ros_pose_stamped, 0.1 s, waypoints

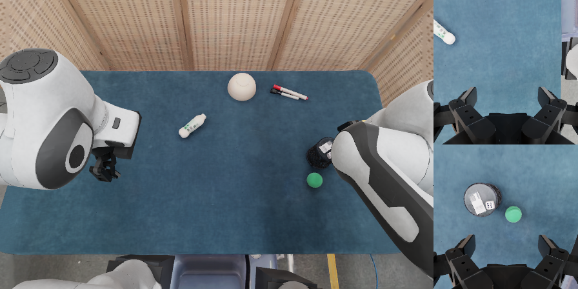R 411 -309 229, 2 1 -100, -96 -29 -2, 85. L 322 261 296, -4 0 -100, -100 -1 4, 85. Camera 167 7 873, 35 4 -94, 12 -99 0
right_pose: {position: {x: 0.4109, y: -0.3094, z: 0.2291}, orientation: {x: -0.804, y: 0.595, z: -0.007, w: 0.010}}
right_gripper: {position: 0.0849}
left_pose: {position: {x: 0.3219, y: 0.2608, z: 0.2964}, orientation: {x: 0.710, y: -0.704, z: -0.016, w: 0.014}}
left_gripper: {position: 0.0850}

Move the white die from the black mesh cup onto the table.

right_pose: {position: {x: 0.4628, y: -0.3372, z: 0.1571}, orientation: {x: -0.844, y: 0.536, z: 0.003, w: 0.000}}
